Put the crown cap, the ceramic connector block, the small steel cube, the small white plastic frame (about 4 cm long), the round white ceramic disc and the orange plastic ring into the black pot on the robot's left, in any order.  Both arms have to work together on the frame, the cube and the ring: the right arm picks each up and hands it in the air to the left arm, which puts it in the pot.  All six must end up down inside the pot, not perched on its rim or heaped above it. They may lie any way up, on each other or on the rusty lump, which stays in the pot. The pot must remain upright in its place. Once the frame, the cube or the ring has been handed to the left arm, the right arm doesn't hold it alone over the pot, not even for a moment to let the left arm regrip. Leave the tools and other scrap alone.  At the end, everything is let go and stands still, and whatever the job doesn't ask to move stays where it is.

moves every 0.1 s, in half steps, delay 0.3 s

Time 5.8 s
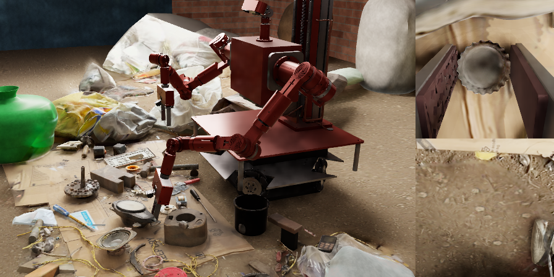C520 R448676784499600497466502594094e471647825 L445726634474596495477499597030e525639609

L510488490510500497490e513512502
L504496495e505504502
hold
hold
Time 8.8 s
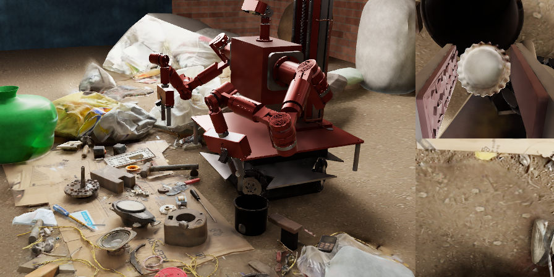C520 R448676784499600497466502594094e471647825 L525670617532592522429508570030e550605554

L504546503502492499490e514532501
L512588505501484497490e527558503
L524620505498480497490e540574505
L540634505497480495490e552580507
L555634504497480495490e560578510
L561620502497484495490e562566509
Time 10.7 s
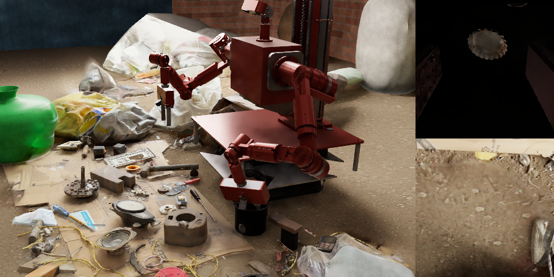C520 R448676784499600497466502594094e471647825 L540715618531591527415514551051e568630557

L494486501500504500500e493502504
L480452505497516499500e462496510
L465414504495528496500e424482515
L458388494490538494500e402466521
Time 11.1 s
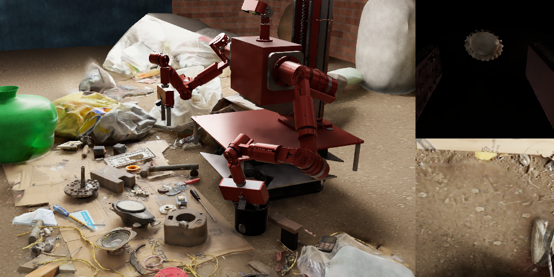C520 R448676784499600497466502594094e471647825 L540715618531591527415514551051e567631558

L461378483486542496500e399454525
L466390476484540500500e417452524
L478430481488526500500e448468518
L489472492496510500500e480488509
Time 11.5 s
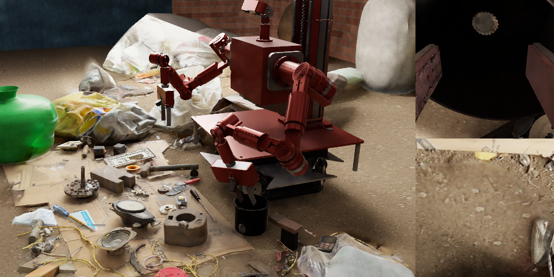C520 R448676784499600497466502594094e471647825 L534699618538591517426519565051e555627561

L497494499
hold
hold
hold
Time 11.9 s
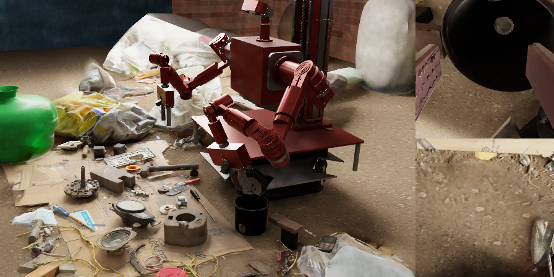C520 R448676784499600497466502594094e471647825 L530683614540592501440525576051e543619564

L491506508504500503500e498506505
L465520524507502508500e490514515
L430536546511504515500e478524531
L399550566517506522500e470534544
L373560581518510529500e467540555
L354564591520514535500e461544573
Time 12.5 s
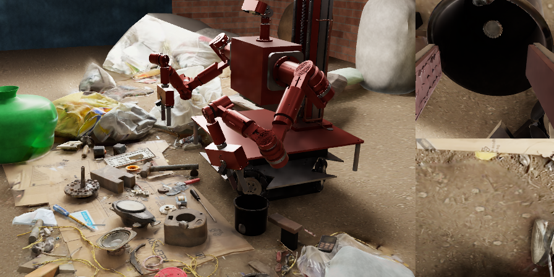C520 R448676784499600497466502594094e471647825 L525686618537593503441520578051e541621567

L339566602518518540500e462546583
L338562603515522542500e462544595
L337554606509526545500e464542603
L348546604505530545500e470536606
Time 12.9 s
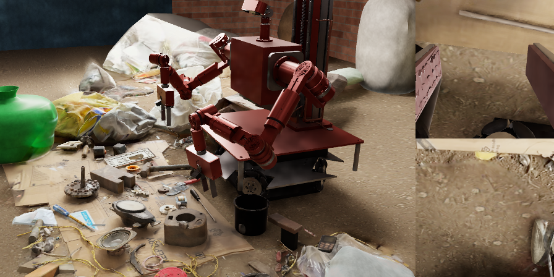C520 R448676784499600497466502594094e471647825 L496699636514598514447495585051e534630580

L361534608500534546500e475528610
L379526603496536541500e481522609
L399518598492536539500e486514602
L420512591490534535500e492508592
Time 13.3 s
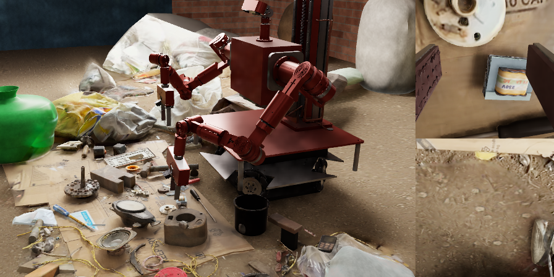C520 R448676784499600497466502594094e471647825 L461710657484597520472476593051e527637601

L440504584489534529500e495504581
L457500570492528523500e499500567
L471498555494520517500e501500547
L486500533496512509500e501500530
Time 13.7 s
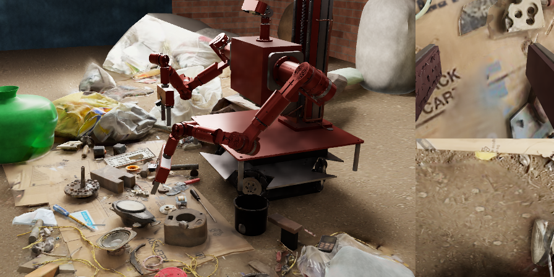C520 R448676784499600497466502594094e471647825 L440714677463590521505479598051e524640621

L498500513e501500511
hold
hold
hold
